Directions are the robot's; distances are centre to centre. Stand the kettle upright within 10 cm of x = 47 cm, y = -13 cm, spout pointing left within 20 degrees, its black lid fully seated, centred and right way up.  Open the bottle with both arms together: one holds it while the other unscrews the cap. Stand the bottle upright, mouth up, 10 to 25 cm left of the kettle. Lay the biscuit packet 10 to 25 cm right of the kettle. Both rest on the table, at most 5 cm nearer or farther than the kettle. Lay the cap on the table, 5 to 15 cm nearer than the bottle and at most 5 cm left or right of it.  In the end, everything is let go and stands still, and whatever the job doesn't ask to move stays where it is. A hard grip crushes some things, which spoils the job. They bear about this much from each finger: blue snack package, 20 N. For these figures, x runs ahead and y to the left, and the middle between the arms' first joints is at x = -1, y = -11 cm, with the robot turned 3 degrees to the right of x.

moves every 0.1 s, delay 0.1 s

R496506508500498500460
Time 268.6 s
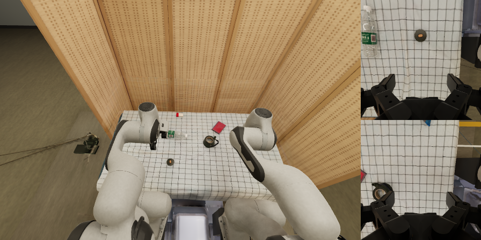C551 R593707363500600504497504400085e587626242 L469707370500600504496504400085e462626249

R491512516501495500460
R487518522501494500463
R487517523501494501472
R488515522501494501481
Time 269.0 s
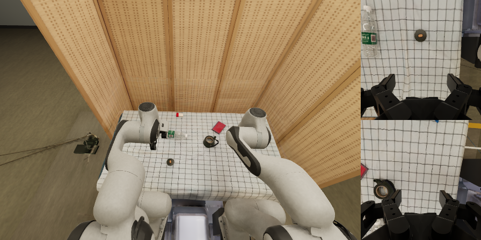C551 R589713369500600505503505400059e588623248 L469707370500600504496504400085e462626249

R488515522501494501490
R488517522501494500500
R488516522501495500500
R488516522501495501500
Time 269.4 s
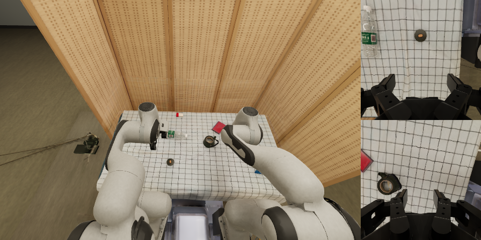C551 R585719378499600507512507401044e588620260 L469707370500600504496504400085e462626249

R488516522501494501500
R488516522501494501500
R487516522501494500500
R487516522501494500500
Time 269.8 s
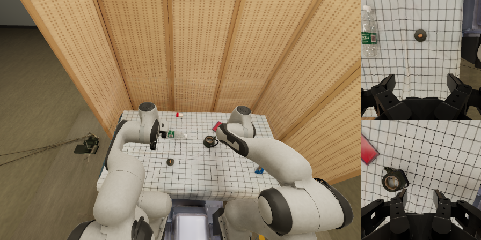C551 R580726386498600508520509402044e588618272 L469707370500600504496504400085e462626249

R488517522501494501500
R489517522501494501500
R488516522502494501500
R487516522502495500500
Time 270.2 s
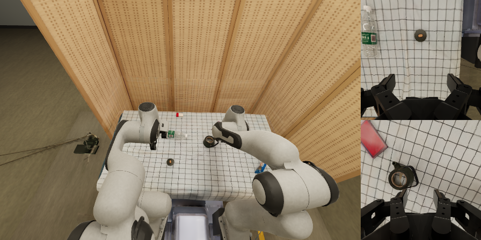C551 R575733395496599510529510405044e588618284 L469707370500600504496504400085e462626249

R487516521501495500500
R488516522500494500500
R488516523501494501500
R488517522501494501500
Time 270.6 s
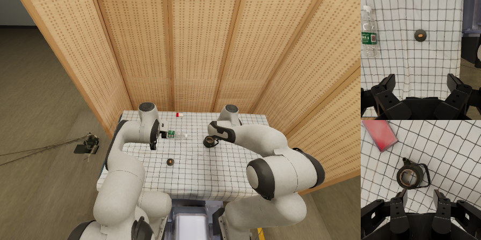C551 R570739404495599511537512408044e586620296 L469707370500600504496504400085e462626249

R488517521501494501500
R487517522501494500500
R487517522501494501500
R488518520501494501500
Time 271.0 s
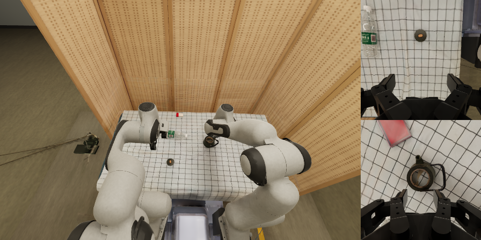C551 R566747413494599512545514412044e585623307 L469707370500600504496504400085e462626249

R490517520502495501500
R494510512501497500500
R494509509500498500500
R494509510500497500500
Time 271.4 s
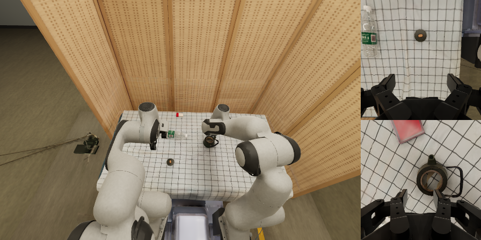C551 R562752419492599513550515415044e583627315 L469707370500600504496504400085e462626249

R495510509
R497511508
R497508506
R497506506
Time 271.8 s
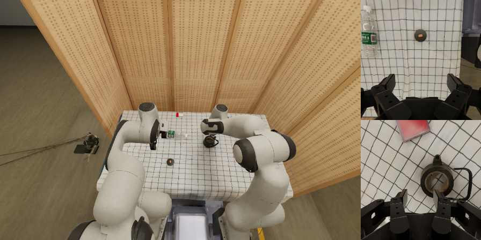C551 R561756422492599513552515416044e583629319 L469707370500600504496504400085e462626249

R497507505
R498507504
R498507504
R498505503
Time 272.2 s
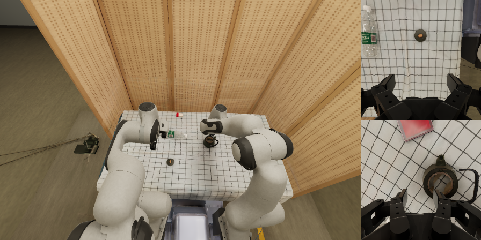C551 R560759424492599513552515416044e582631322 L469707370500600504496504400085e462626249

R499505503
R500506502
R500506502
R500504502
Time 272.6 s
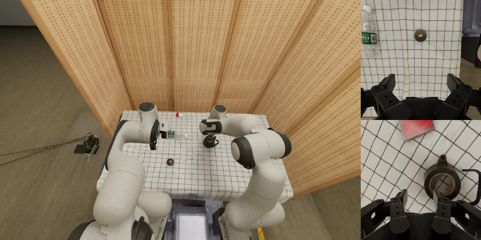C551 R559761424492599513552515416044e582632323 L469707370500600504496504400085e462626249

hold
hold
hold
hold
R503510496500498500500
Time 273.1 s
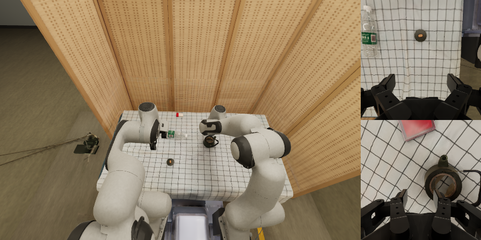C551 R559761425492599513552516416044e582632324 L469707370500600504496504400085e462626249

R506519492500496500500
R505527493
R501528498
R497522502
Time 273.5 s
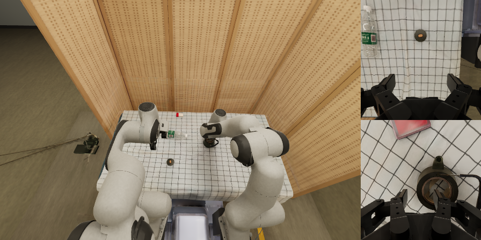C551 R561769422492599513554515417044e583634327 L469707370500600504496504400085e462626249

R498518503
R499511503
R499509502
R499506501501500500460
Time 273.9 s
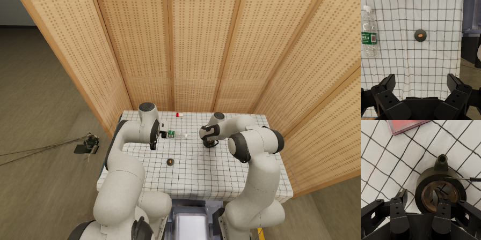C551 R561776423492599513554515418044e582638331 L469707370500600504496504400085e462626249

R499505501501499500460
R499502501500499500460
R500501501500500500469
R500500501500500500478
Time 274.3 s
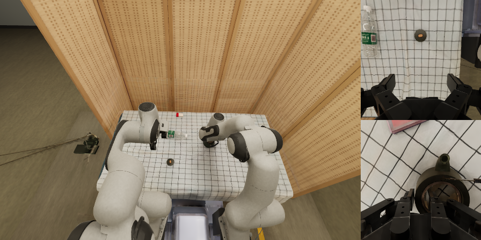C551 R560778423492599513555516418019e582639332 L469707370500600504496504400085e462626249

R500501500500500500485
R500496500500500500485
R500491500500500500485
R500480500
R500472499
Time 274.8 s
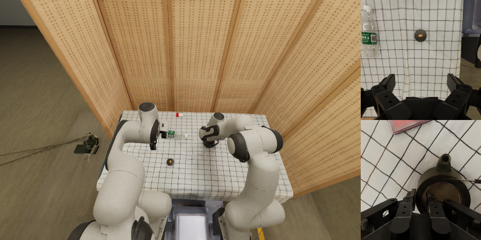C551 R560776424492599513555516418015e582638331 L469707370500600504496504400085e462626249

R501471498
R501476498
R500488499
R499496499
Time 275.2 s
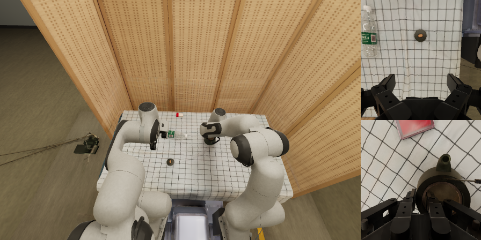C551 R561766423492599513555516418015e583634326 L469707370500600504496504400085e462626249

hold
hold
R500498501
hold
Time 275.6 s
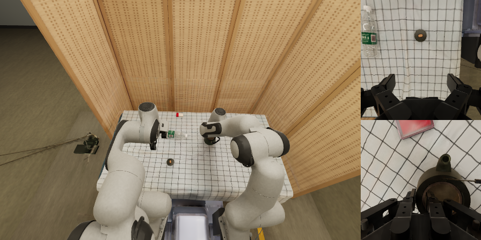C551 R560766423492599513555516418015e583633325 L469707370500600504496504400085e462626249

hold
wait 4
R498499497500492500490 L503511500500493500460
R497498495500484500490 L506521501500485500460
R496498493500482500490 L509529502500483500460
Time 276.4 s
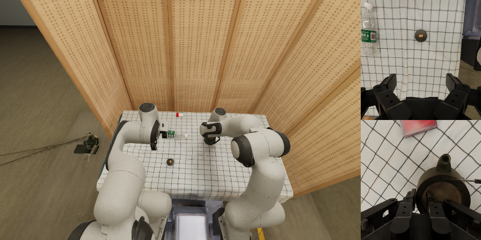C551 R560765423491599513562516423015e583633325 L469709370499600504503504400077e463626249

R496498493500482500490 L509528503500483500462
R494499492500482500490 L508527503500483499471
R494500492500483500490 L508528503500483499480
R496500492500483500490 L508528503500483500489
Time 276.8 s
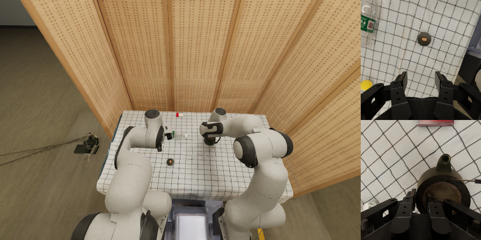C551 R558765419488599510581515443015e585632324 L473721370499600503529503404042e466624254

R495500492499482500490 L509528503500483500500
R495499492499482501490 L509527502500483500500
R495499493500482501490 L508528502500483499500
R495500493500482500490 L509528503500483500500
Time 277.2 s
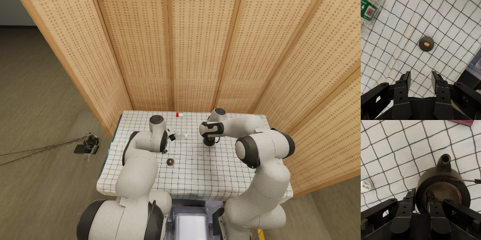C551 R555764416486599505593515467015e586632323 L476733371499600502553503415036e469622261

R495500492500482500490 L509528503500483500500
R495500492500482500490 L509528503500483500500
R496499493500482500490 L508528502500483499500
R496500492500482500490 L508528502500483500500
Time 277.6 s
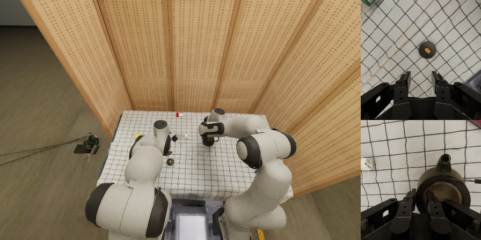C551 R553764413484599501599516494015e587631323 L480744371499600502573502432036e471619271

R495500493500483500490 L509528503500484500500
R496500492500483500490 L509527503500484500500
R496500492500482499490 L508527502500483499500
R495500492500482500490 L507524502500483499500
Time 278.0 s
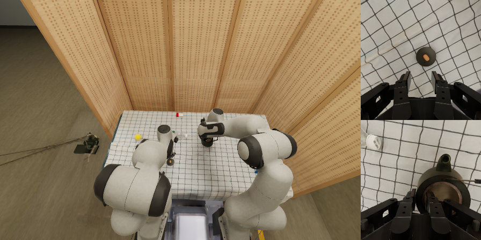C551 R551765409484599497597516520015e588631323 L483756372499600501588501453036e472618283

R495500493500482500490 L507522502500483500500
R497500493500482500490 L506518502500483500500
R497501493500482499490 L505515503500483500500
R495501493500482500490 L504513502500483500500
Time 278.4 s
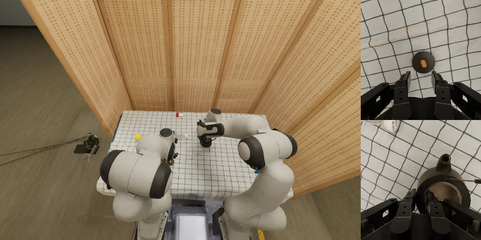C551 R549764406486599493587516546015e588631322 L486764372500600501597501477036e472618294

R495501493500482500490 L504512502500483500500
R496501493500482500490 L504510502500484500500
R496502493500482500490 L503508502500484499500
R495502493500483500490 L502504501500491500500
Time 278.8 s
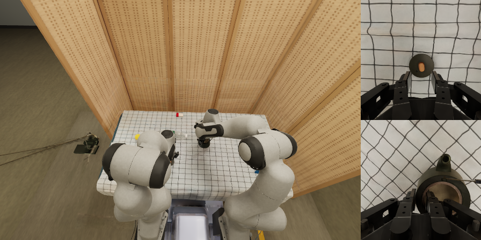C551 R546765402488599489571516568015e588631322 L487769372500600500600500503036e471619300

R496503494500483500490 L501502501
R495503494500482500490
R495503494500482500490
R495503494500482500490
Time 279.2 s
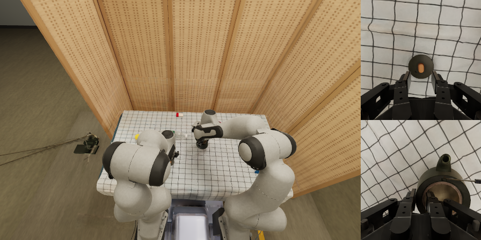C551 R544765399491599486550516585015e588631322 L487770372500600500600500508036e471619302

R496503494500482500490
R496504494500482500490
R496504494501482500490
R495505494501482500490
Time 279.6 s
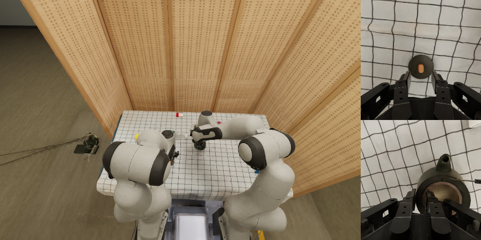C551 R542766396496599485525516596015e588631323 L487770373500600500600500508036e471619302

R495505494500482500490
R494509492500487500490
R492512490500491500490
R492516490501496500490
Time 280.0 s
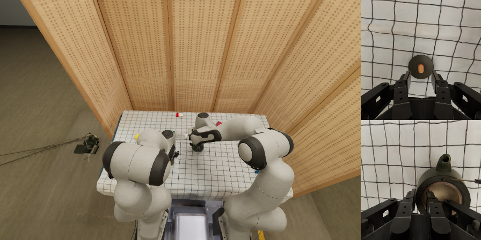C551 R540769392499599484503516599015e587632324 L487770373500600500600500508036e471619302

R493518493
R497516498
R499513500
R499508501
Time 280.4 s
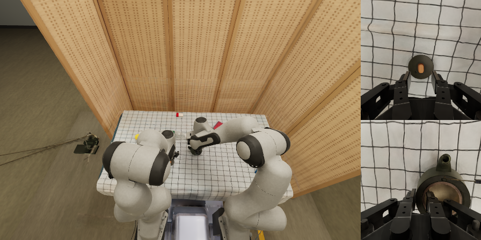C551 R538775389499599484501516599015e587634326 L487770373500600500600500508036e471619302

R498507501
R499506501
R499506502
R500503502500500500529
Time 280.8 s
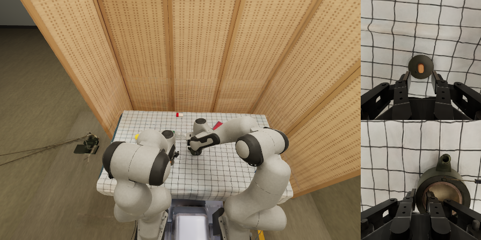C551 R537777389499599484501516599015e587635328 L487770373500600500600500508036e471619302

R499502502500500500529
R499502501500500500528
R499502500500499499519
R499496501500499499511
